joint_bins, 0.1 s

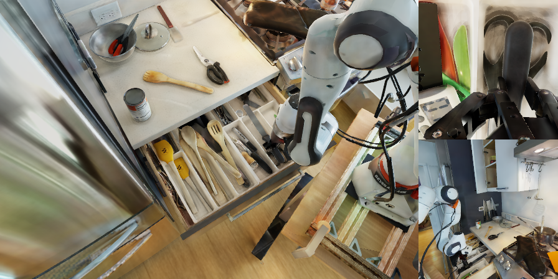R joints 5 40 0 -156 2 199 20, 332 25 -118, 3 -1 -100, 31 95 1, 28. Camera 247 537 880, 28 -34 -90, -77 -63 0

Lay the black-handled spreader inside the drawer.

128 128 128 128 128 128 128 0
